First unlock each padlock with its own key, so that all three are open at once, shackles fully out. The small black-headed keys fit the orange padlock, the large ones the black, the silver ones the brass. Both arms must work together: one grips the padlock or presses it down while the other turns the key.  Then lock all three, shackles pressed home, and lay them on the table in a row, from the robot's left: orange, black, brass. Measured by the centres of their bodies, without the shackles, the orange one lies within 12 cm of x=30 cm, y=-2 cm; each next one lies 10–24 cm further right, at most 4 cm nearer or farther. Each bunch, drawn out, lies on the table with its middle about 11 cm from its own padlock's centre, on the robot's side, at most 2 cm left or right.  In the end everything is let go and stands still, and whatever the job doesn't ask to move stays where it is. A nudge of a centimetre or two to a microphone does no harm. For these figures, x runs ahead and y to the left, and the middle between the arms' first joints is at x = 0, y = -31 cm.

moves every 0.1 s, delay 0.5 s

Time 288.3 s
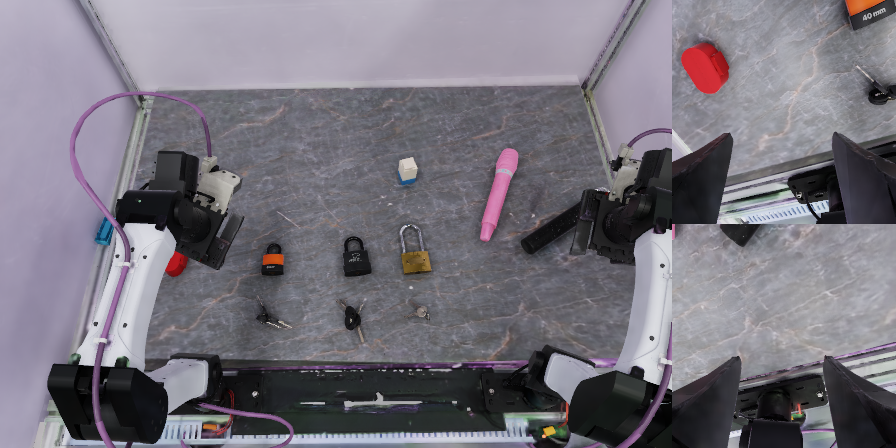C562 R605699340511591540597500474060 L433706347504594535592510462072

L477484495503478498500
L484487498503486500500
L488488500502491501500
L490489501502495502500
L491489501501496503500
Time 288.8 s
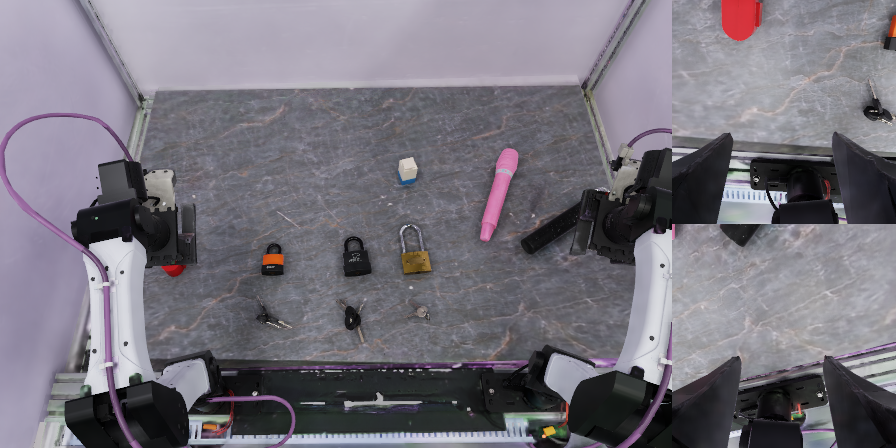C562 R605699340511591540597500474060 L420702341494592538599501513072

L490489502501496504500
L490489502501497504500
L490491502501497504500
L491497500500498503500
L494501499
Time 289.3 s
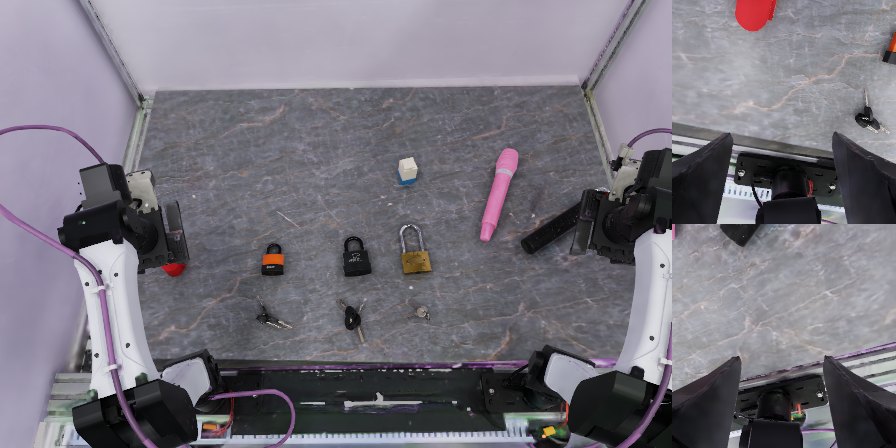C562 R605699340511591540597500474060 L419701341494592538598498522072

L497502499
hold
hold
hold
hold
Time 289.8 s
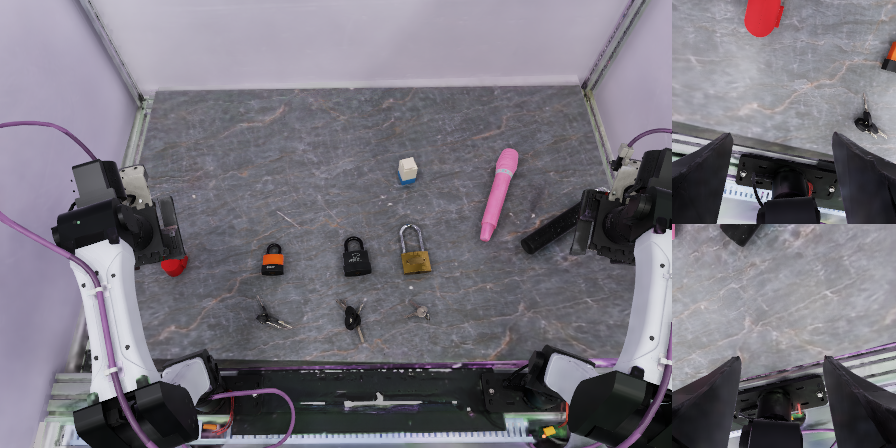C562 R605699340511591540597500474060 L417698341491591540597499525072

hold
hold
hold
hold
hold
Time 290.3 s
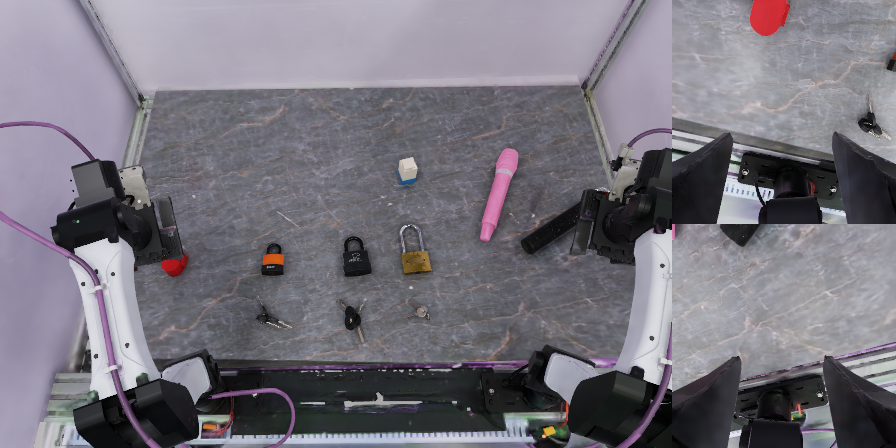C562 R605699340511591540597500474060 L416698341490591539597500525072

hold
hold
hold
hold
hold
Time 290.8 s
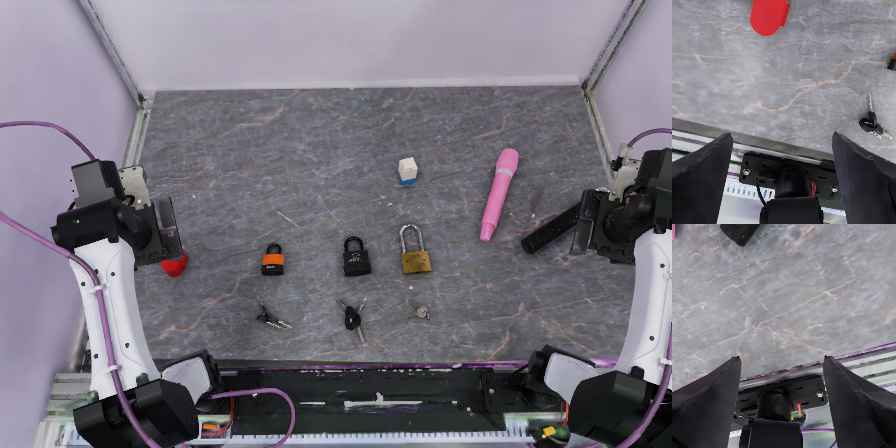C562 R605699340511591540597500474060 L416698341490591539597500525072

done
